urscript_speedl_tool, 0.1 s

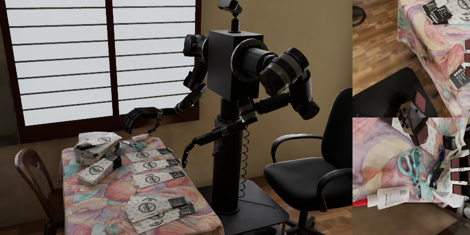R -216 852 2069, -10 35 -93, -98 15 16, 96, tips -31 88 164, 16 190 211, 12 216 187, 15 235 156. L 179 844 1669, -21 72 66, 63 -42 66, 117, tips -33 -92 164, 55 -216 210, 50 -244 186, 47 -261 153. Camera 957, 0 34 94, 100 0 0

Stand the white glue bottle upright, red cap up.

speedl(in_tool([0.034, 0.054, -0.020, -0.36, 0.12, -0.04]), a=5) # right
rq_move(47) # right
set_thumb([0.000, 0.000, 0.000]) # right
set_index([0.000, 0.000, 0.000]) # right
set_middle([0.000, 0.000, 0.000]) # right
set_ring([0.000, 0.000, 0.000]) # right
speedl(in_tool([0.000, 0.000, 0.000, 0.00, 0.00, 0.00]), a=5) # left
rq_move(11) # left
set_thumb([0.000, 0.000, 0.000]) # left
set_index([0.000, 0.000, 0.000]) # left
set_middle([0.000, 0.000, 0.000]) # left
set_ring([0.000, 0.000, 0.000]) # left
